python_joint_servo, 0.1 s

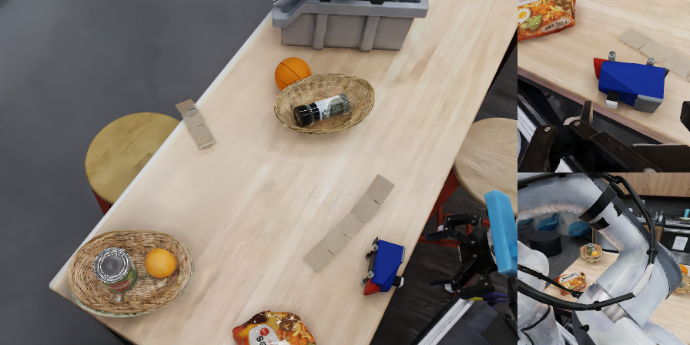R joints -44 -27 -43 -165 28 111 41, 172 -187 89, 57 53 -62, 67 -74 -1, 88. Camera 148 269 997, 36 -35 -87, -70 -72 0
arm.servo_j([-0.771, -0.473, -0.745, -2.881, 0.486, 1.946, 0.713])
arm.gripper.move(0.088)

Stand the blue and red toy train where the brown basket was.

arm.servo_j([-0.776, -0.420, -0.801, -2.871, 0.505, 1.955, 0.654])
